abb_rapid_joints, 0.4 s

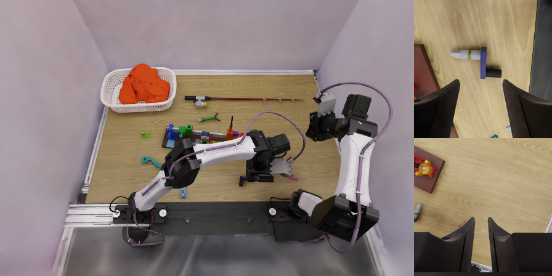R joints -23 62 64 -58 -25 -33, 249 -348 210, 63 21 -75, 31 -95 0, 18. L joints -72 131 117 -64 8 27, 140 -140 77, -6 -24 -97, -98 18 2, 61. Camera -183 49 938, 49 -1 -87, -1 -100 1
T_ROB_R: MoveAbsJ [-22.9,62.2,64.1,-58.2,-25.3,-33.0], vmax, fine, tool0;
T_ROB_R: g_MoveTo 17.8;
T_ROB_L: MoveAbsJ [-71.7,130.8,117.2,-64.1,7.8,27.0], vmax, fine, tool0;
T_ROB_L: g_MoveTo 61.4;

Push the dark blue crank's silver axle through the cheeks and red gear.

T_ROB_L: MoveAbsJ [-71.5,130.7,114.5,-61.8,10.2,28.8], vmax, fine, tool0;
T_ROB_L: g_MoveTo 62.1;
